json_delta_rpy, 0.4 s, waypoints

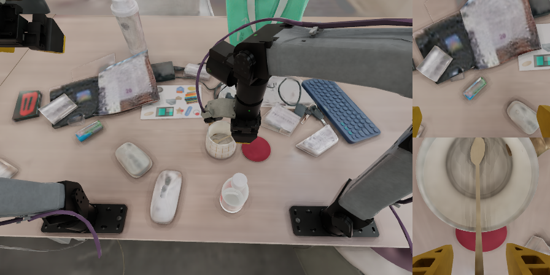R 208 -88 96, -1 -1 -100, 100 -8 -1, 40. L 277 351 296, 46 1 -89, -1 -100 -2, 93. Camera -83 -5 550, 51 2 -86, 1 -100 -1

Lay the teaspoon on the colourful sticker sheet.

{"right": {"position": {"x": 0.1, "y": 0.1, "z": 1.7}, "rotation": {"roll": 0.2, "pitch": -0.2, "yaw": 0.1}, "grip": 0.38}}
